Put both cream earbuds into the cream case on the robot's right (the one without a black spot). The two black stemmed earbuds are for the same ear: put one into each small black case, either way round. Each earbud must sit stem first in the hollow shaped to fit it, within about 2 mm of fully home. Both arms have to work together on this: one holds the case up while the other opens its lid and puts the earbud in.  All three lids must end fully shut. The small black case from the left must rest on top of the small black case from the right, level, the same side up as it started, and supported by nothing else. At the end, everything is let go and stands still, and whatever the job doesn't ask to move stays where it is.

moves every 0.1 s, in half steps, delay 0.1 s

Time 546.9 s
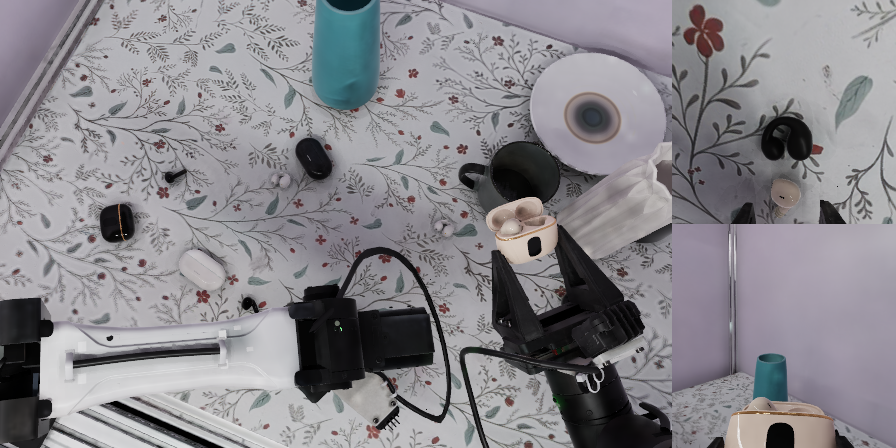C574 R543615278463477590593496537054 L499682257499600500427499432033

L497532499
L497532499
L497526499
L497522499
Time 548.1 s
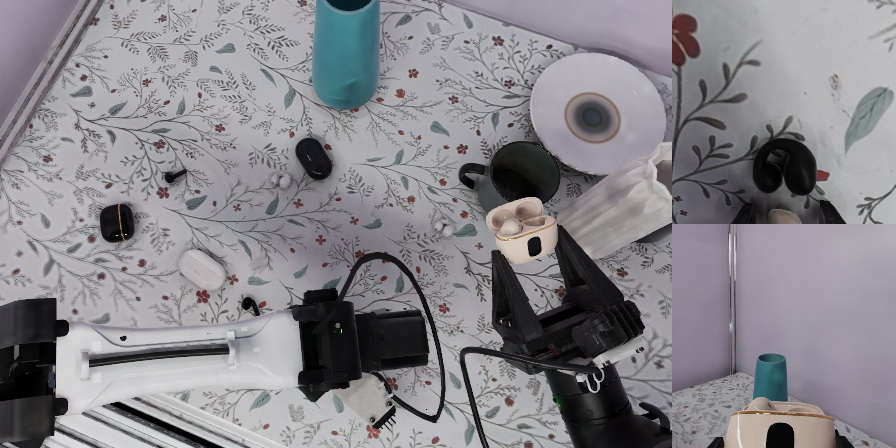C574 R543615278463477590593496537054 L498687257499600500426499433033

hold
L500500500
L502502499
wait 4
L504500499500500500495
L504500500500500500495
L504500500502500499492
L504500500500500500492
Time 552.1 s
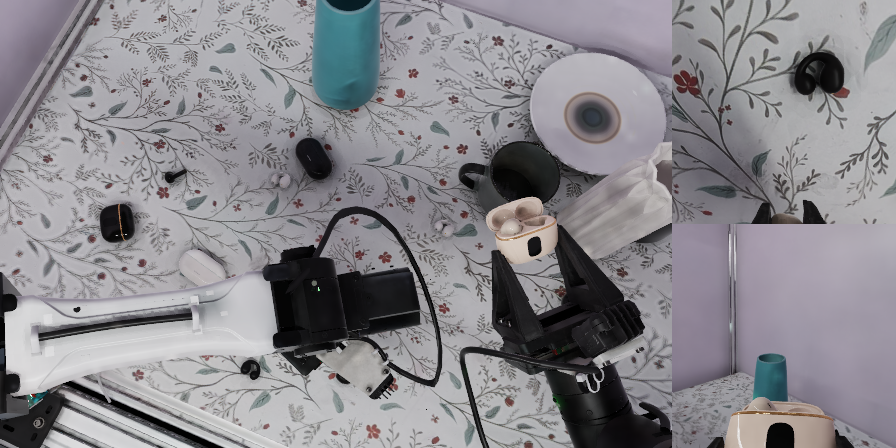C574 R543615278463477590593496537054 L496676264501600501431501428016

L499508496
L501508497
L501508497
L501508497
L502508499
L502506499
L502506499
L502506499
R498510501497502499500 L500536500
R498518501498502494500 L498566501501498502500
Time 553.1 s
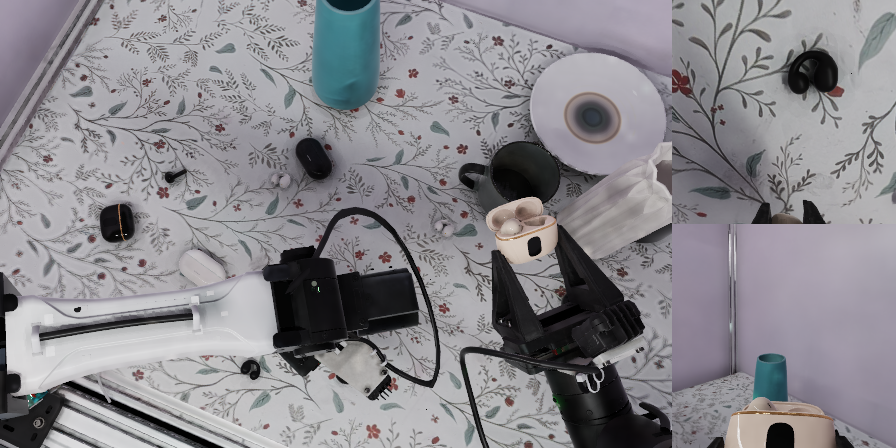C574 R543615278463477590593496537054 L495677264500600500431500428016

R499518503 L500566500
R498516501 L507548502
R499512498 L517524504
R501508497 L517512504502498493500
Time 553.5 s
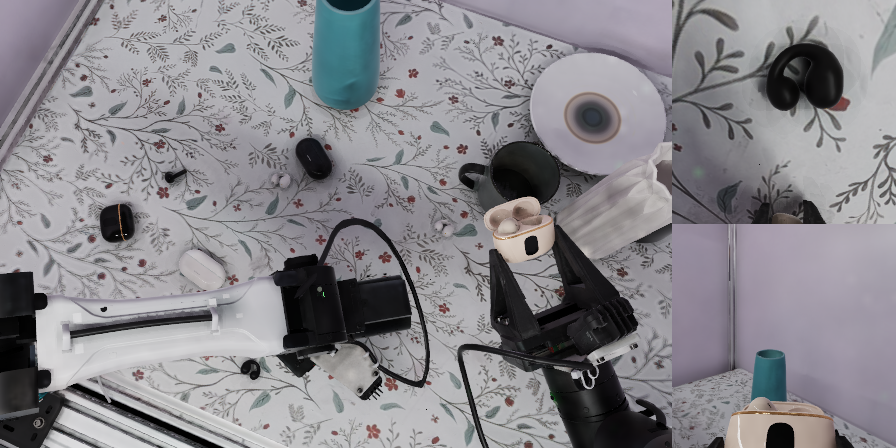C574 R543616279463479590593495537054 L493685264497600499431497428016

R499506498 L514510503
R499506498 L509510501
R499506498 L507508502502498499523
R499506498 L504508500500498500523
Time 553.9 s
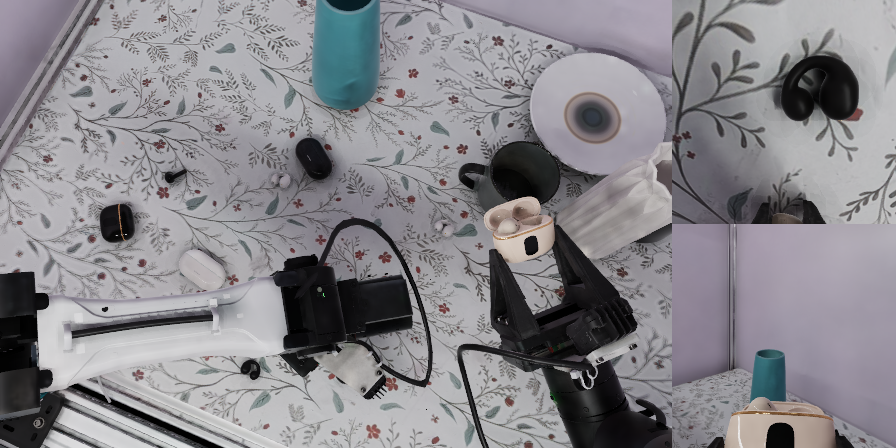C574 R543616279463479590593494537054 L494686264499600500431499428022

R501506497 L504508500500498500516
R501506497 L504508500
R501506497 L504506500
R501506497 L505502502
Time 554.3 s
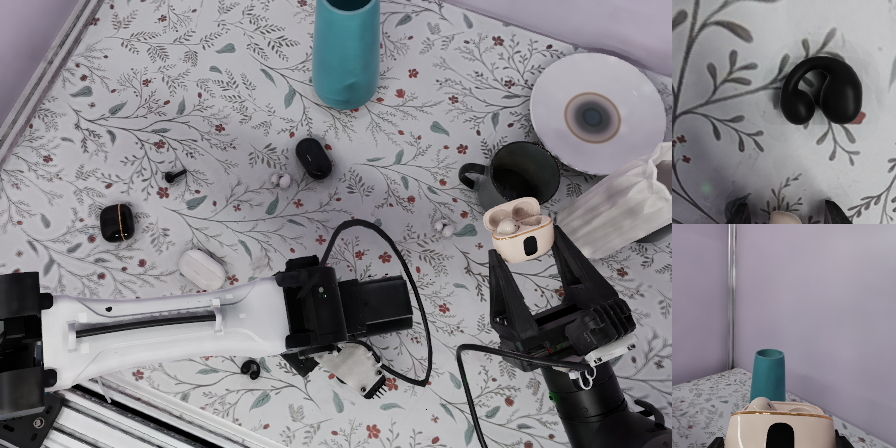C574 R543617279463479591593494536054 L494686264498600499431498427038

L505480502
L504458500
L507438502
L503422501
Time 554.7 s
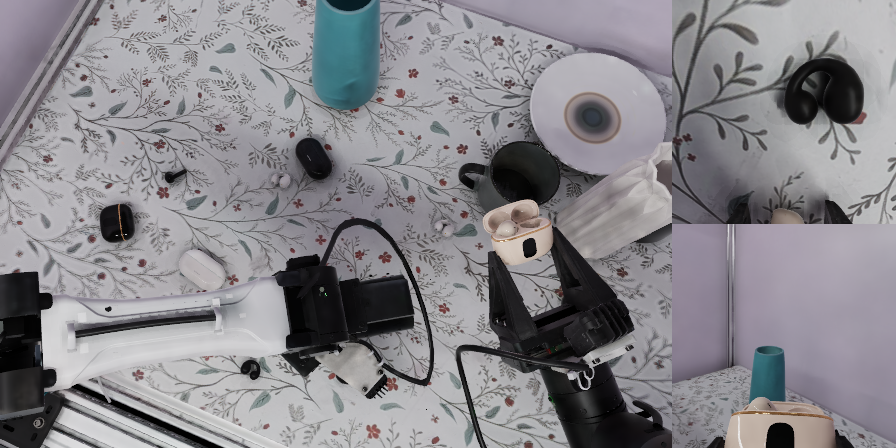C574 R543618279463480591593494536054 L495685264499600500432499427038

L496416500503508501495
L488414496504516505495
L486428497504516505495
L487444499508530505500
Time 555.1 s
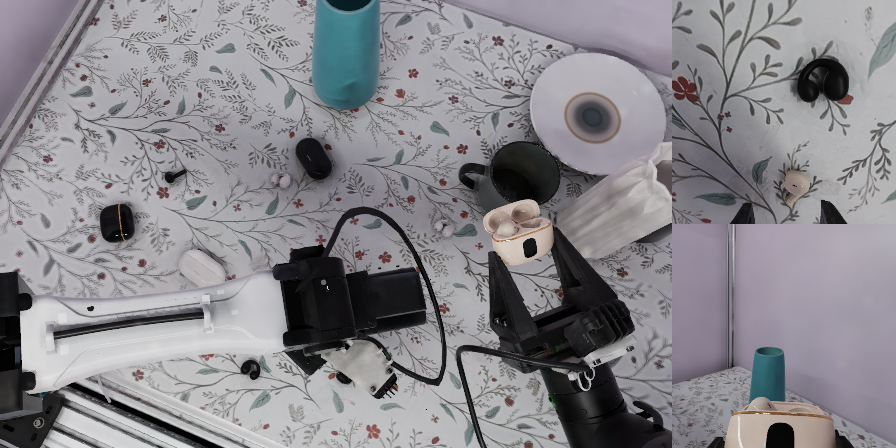C574 R543617279464479591593494536054 L497676264500600500431500428033

L483462496514544508500
L485466495518556508500
L491464493520562507500
L494462496520564507500
